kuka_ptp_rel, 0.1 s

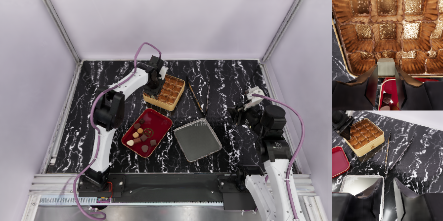R joints -1 32 37 -20 -25 -6, 248 -238 247, 88 41 -25, 43 -90 0, 22. L joints -27 128 107 -48 -1 -2, 438 91 62, 33 -15 -93, -42 -91 -1, 28. Camera -186 22 938, 52 0 -86, 1 -100 0

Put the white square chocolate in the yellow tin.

R: GRIP(21.7)
L: PTP_REL {A1 0.02, A2 -0.02, A3 -0.04, A4 0.06, A5 0.01, A6 0.03}
L: GRIP(42.7)
